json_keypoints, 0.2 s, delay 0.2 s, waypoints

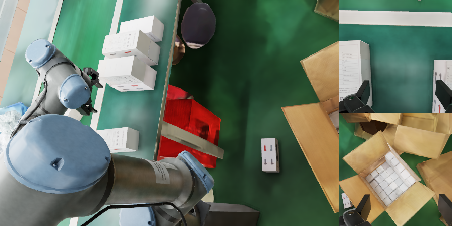R 368 -309 1148, 46 0 -89, 2 -100 1, 88. L 264 616 889, -14 24 -96, 95 29 -7, 88. Camera 205 -175 1584, 10 57 -81, 34 -79 -51
{"right": {"points": [312.7, -309.2, 1254.6, 366.6, -255.5, 1147.4, 369.0, -363.0, 1148.7]}, "left": {"points": [281.1, 587.0, 1004.3, 315.2, 631.4, 885.4, 212.6, 600.2, 892.9]}}

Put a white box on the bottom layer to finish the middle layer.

{"left": {"points": [200.6, 589.0, 972.2, 240.7, 617.1, 850.2, 138.8, 583.1, 856.3]}}
